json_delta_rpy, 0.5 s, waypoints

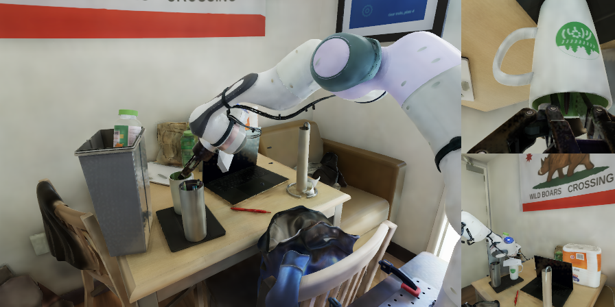R 804 204 163, 43 50 -75, -76 65 -1, 25. Camera -58 507 586, 80 -48 -36, -52 -85 -3

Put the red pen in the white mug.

{"arm": {"position": {"x": -20.8, "y": -29.4, "z": 32.8}, "rotation": {"roll": -1.2, "pitch": 1.2, "yaw": -0.4}, "grip": 0.27}}
